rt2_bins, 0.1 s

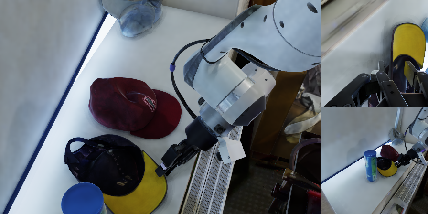R 508 10 54, 48 55 -68, 25 66 71, 35. Camera 349 439 848, 24 -60 -77, -93 -37 0

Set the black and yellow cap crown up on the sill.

0 129 129 126 128 128 128 156
